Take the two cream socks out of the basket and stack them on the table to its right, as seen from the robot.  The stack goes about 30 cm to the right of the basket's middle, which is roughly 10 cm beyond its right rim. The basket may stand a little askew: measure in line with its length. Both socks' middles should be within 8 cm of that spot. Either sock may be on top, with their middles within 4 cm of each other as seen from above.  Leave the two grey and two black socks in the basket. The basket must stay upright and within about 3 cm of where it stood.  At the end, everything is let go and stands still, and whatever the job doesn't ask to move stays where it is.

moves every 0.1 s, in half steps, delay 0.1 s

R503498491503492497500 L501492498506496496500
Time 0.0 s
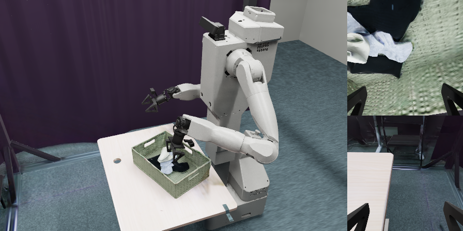C534 R452789700411533469466499594090e603784748 L498794582471595487533497406089e613759551

R509502480506486494500 L502486494510490491500
R513498471510476491500 L501476490515484486500e472450454
R516494461512468490500 L504470484519480483500e468434442
R515490459514464490500 L511470476521476482500e480428442
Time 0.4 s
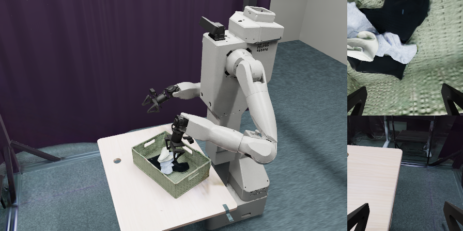C534 R454789695417538460455497589090e600784754 L499791585478597495540504408089e610756548

R515488459517464489500 L510470467518474485500
R515490459517466489500 L511488481520474492495
R514488460514466490500 L513504494525474496495e521460476
R514490460515464488500 L515510499529474496493e528458476
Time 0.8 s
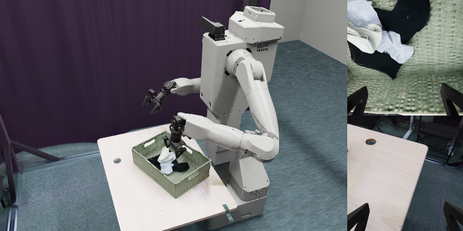C534 R458786686433549444434494575090e587784767 L500785582484598508556515418085e609746540

R514490460517464489500 L518506485525474494500
R512488462516466491500 L511500483522472497493
R511490464516466491500 L516508497525474496500
R511492464515466488500e384472552 L521514501527474495494
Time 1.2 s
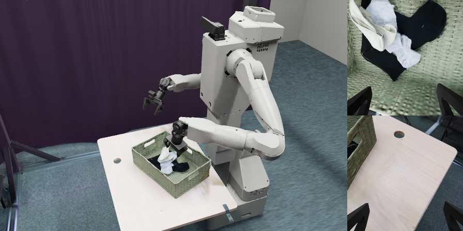C534 R463784677453559434416494554090e569782778 L501784582481595523569530434076e614740537

R508494467517466489500 L518512496527474497500
R504496470518466492500 L520510492525474496493
R503494467518468492500 L521512495525474494495
R505494462518468492500 L521514495525474494494
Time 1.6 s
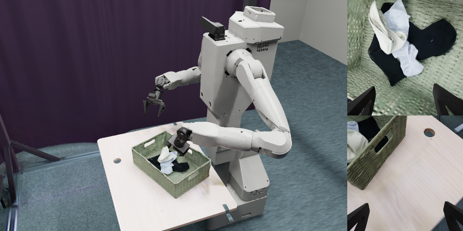C534 R467782667475567430405497531090e547776786 L503784582476589538579541455067e621736536

R510498459522464491500e307384552 L519514494525472496500
R513500445527462495491e278358533 L521514495523476495493
R521502431531462496491e254334511 L522516497521480495495
R525504424535462498500e244322491 L518514498518482496500
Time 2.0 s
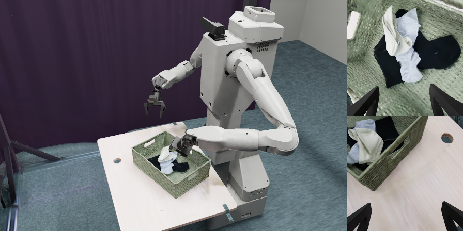C534 R470781660486571430402499518082e529767790 L505784582469582548585546476058e628732535

R529512415540458500492e224300465 L516512497517482495500
R533518403546456502492e205278434 L517512495518482496500
R534524400551454501500e200266412 L516512497518482498500
R537530390558450504492e187244377 L518516496517482495492
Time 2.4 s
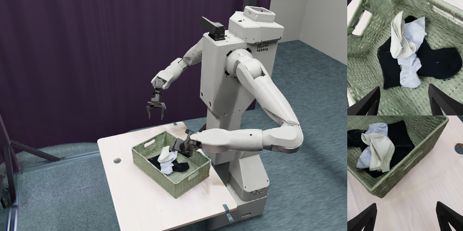C534 R474780651494572431400499508072e515761788 L506784583462575554587549493057e633729535

R540536383564446506492e178224342 L518516498517484495492
R541542381567444509500e177206316 L515512499516486497500
R539546378571442510493e183196293 L514512497512488496500
R536550381574442514493e193192277 L512512496506492496500
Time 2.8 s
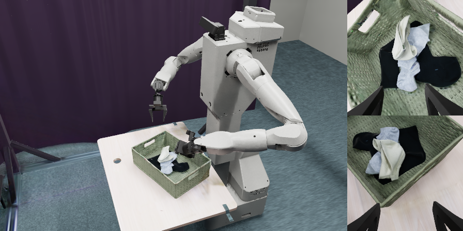C534 R478779643500574433400500499061e503755783 L508785583457569558587548507049e637726536

R533552384576444514500e208192266 L506510496505494498500
R528554393577444517500e224192263 L503506497505496498500
R517556406576448519500e242196265 L503504497
R507556422575452523500e263206279 L501504496
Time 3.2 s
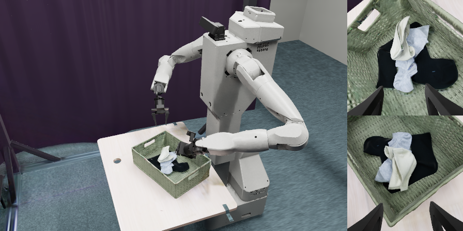C534 R484779633508576436401502490056e492750775 L509786583456568558588547511049e638726536

R500558434572456524500e283214286 L503504497
R490556445570460525500e302224295
R483554453568462524500e322234304
R476552461565466526500e340246313
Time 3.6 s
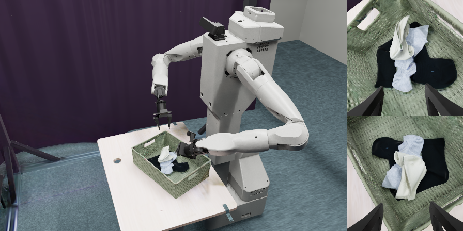C534 R489780626514580442402504481056e481742766 L510786582456568558588546512049e638726536

R471548468561470526500e357262323
R464544476556474527500e377280339
R459538485551478525500e398302359
R456532493544482524500e415326380
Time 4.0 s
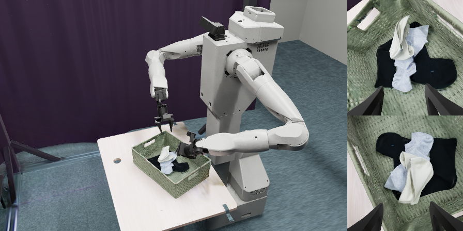C534 R492783621518586451404504472056e471731755 L510786582456568559588546512049e638726536

R454524498537486522500e433350402
R454518503529490519500e449378422
R458510504522494516500e465408443
R465502502515498512500e477438462
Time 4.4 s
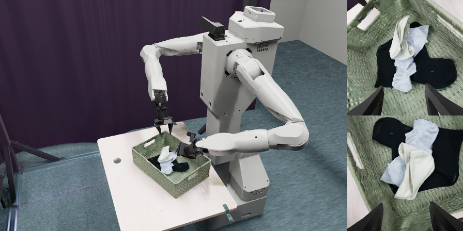C534 R490787621515592464406503467056e464718746 L510786582456568559588546512049e638726536

R476494496506500506500e490470481
R489496496
R495506502
R496508505
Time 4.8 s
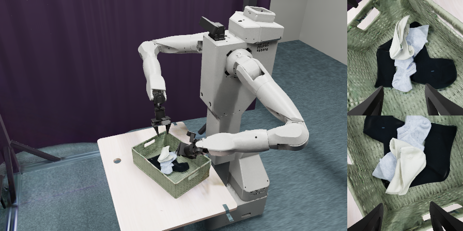C534 R486786620512594467406500466056e462710742 L510786582456568559588546512049e638725536

R497506503
R499504504
hold
hold
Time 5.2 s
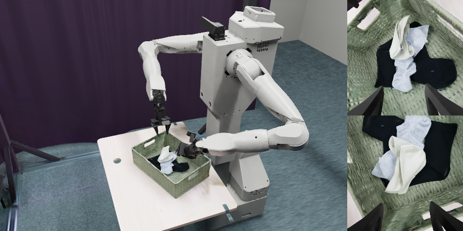C534 R486786620511594468406500467056e462711741 L510786582456568558588546512049e638725536

R503514497503506499500
R507526492506510496500
R515540482510516491500
R516546474510522491500
R517552470510524489500
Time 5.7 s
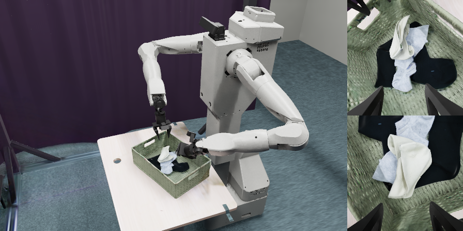C534 R487793619513595472403506477056e461712737 L510786582456568558588546512049e638725536

R518552473510522489500
R514538484509514493500
R514534490506506494500
R508528488503506497500
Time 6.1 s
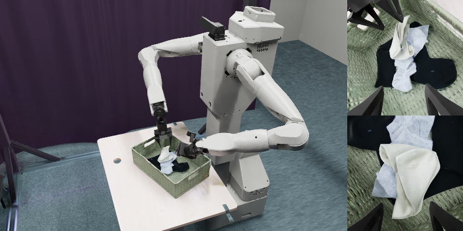C534 R490803615516596477401514490056e462716728 L510786582456568558588546512049e638725536

R503526486501508498500
R512526491501506496500
R508518494
R505514493
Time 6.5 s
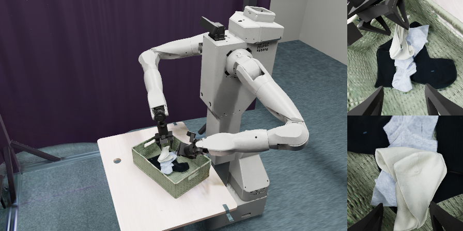C534 R491808613516596478401515494056e463719726 L510786582456568558588546512049e638725536

R503512492
R503514492
R503514492
R503514492e508524501
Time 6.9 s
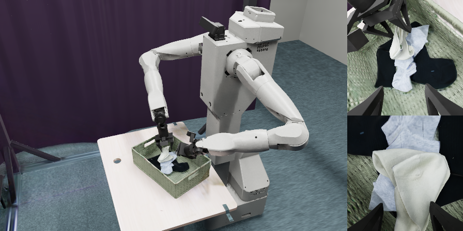C534 R492810613516596479401515495056e464721724 L510786582456568558588546512049e638725536

R503508492e508522503
R506508500499502497460
R502504505501500498460
R501502503501500498460
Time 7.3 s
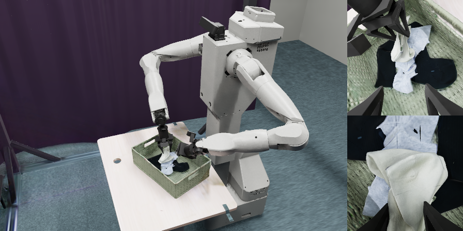C534 R492811611515596477401515495034e465724724 L510786582456568558588546512049e638725536

R501504504501500498475
R499502504501500498475
R499502504500500500475
hold
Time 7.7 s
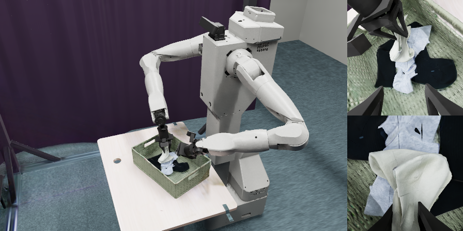C534 R492811611516596477401516494026e465724724 L510786582456568558588546512049e638725536

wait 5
R500476500
R500450500
R501426496496492499490
R493412491492484499490
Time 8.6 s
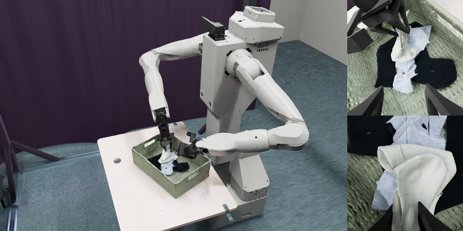C534 R495808612518596478402517493026e464720724 L510786582456568558588546512049e638725536

R484414492491484501490
R480418497490480503490
R483418500489474500490
R482428498489478500490
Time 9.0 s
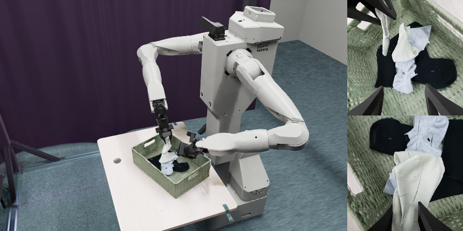C534 R494793612523595477404518478026e460708726 L510786582456568558588546512049e638725536

R457440502490488503490e496472530
R441454511491492501490e498488540
R439470521494494498490
R434488525
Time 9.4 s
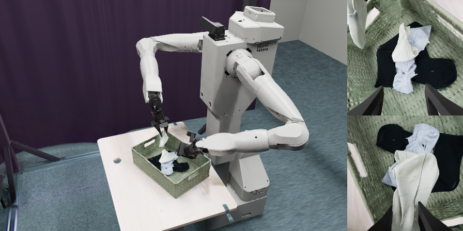C534 R487783614526593475407516466026e459700730 L510786582456568558588546512049e638725536

R426484518e502506535
R421480514e505522538
R444494514
R453512525
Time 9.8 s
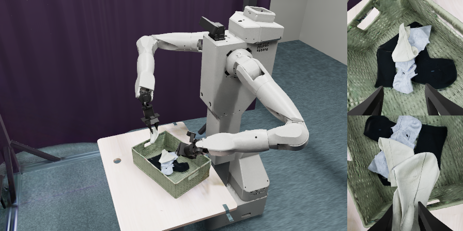C534 R473780618525593473408514465026e459700736 L510786582456568558588546512049e638725536

R446502521e506522525
R428492517e507528528
R447494511496504501490
R449508524 L495510507
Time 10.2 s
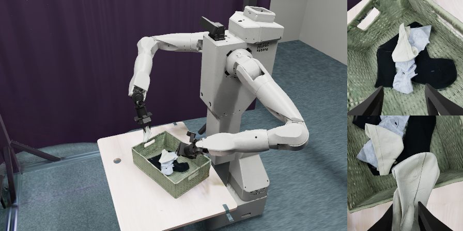C534 R462781622525593474408515465026e460703740 L510786582456568558588546512049e638726536

R443502522 L490518516
R427496520e506526519 L487518519499498502500
R443486509e509538516 L487508512
R447494513496504499490 L487518519
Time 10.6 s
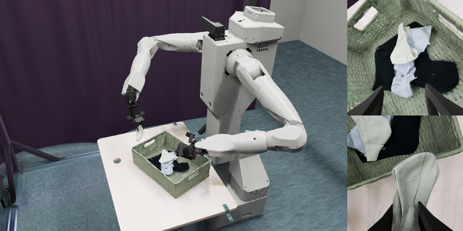C534 R451781626524593474408514465026e461704743 L508789584456568558588546513049e637730538

R447514530 L484528528
R430508528e505522510 L479532535
R446494515e507530509 L483518524
R449494511 L485510514
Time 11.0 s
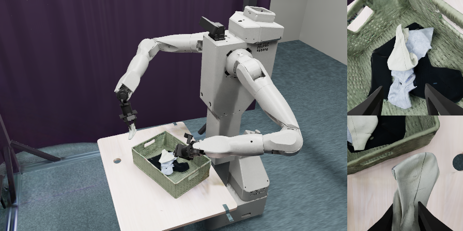C534 R440782631525593474407515466026e461708745 L506795590456568558588546513049e636738541

R450506522 L489512513
R431504526 L489518513
R448494513e506524500 L495514515
R454490509e507530498 L497506508
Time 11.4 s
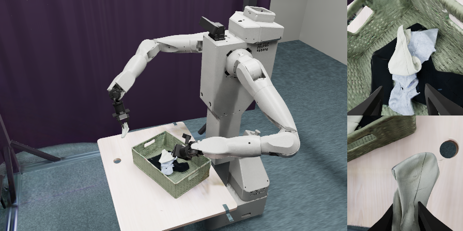C534 R429783637525593475407516466026e462710745 L504798592455568558588547513049e634742543

R461496509
R462512518
R466504513
R471494503e503516492
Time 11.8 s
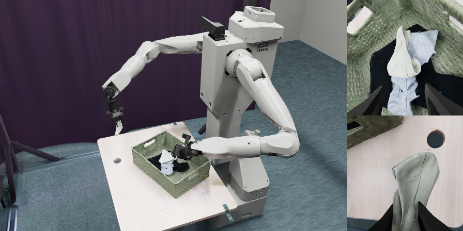C534 R420783640525593474407516467026e463713745 L504798592455568558588546513049e634743544

R482492496496498501490e505518493
R489498496
R493506502
R489500502
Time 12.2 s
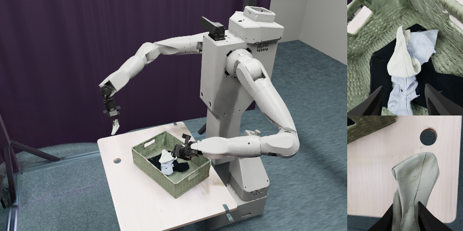C534 R416782641524593473407515467026e463714744 L504798592455568558588546513049e634743544

R485494499
R486494497
R487494495
R493492495e502510494
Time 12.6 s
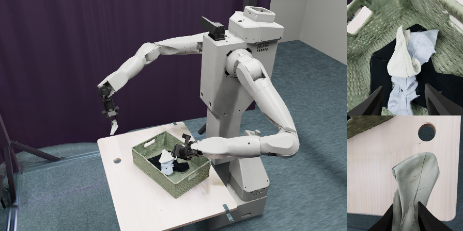C534 R414784643525593473407516467026e463715743 L504798592455568558588546513049e634743544

R498492495e503510497
R500496494
R503500497
R501498496
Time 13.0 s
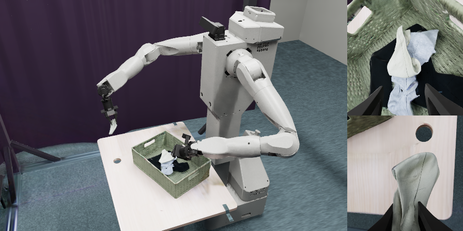C534 R412782642525593473407515466026e463715743 L504798592455568558588546513049e634743544

R500496494
R501498496
R501498496
hold
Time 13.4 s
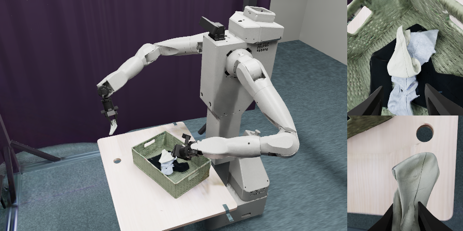C534 R413783642525593473407515466026e463716743 L504798592455568558588546513049e634743544

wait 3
L498512512500494500500
L498526525500488500500
L495536537503486499500
L499536544504488499500
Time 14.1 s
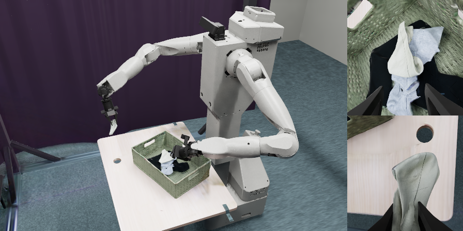C534 R413783642525593473407515466026e463716743 L503801594452569554587546518049e634746546

L494528534504490501500
L493520525
L491518518
L491514514499498502500
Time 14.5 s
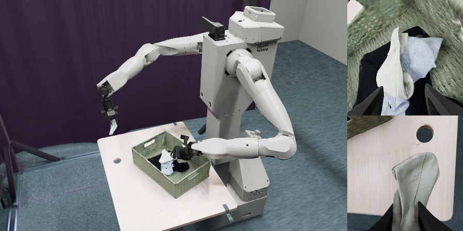C534 R413783642525593473407515466026e463716743 L502807600450568554586545523049e635752551

L491510507
L493508508
L491508507
L490510505
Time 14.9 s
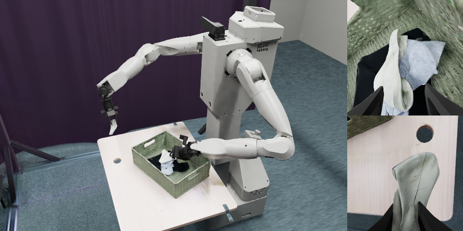C534 R413783642525593473407515466026e463716743 L501809602449568553586546523049e634755553

L489510507
L494508506
L497502503500498500460
L498500499500498500460
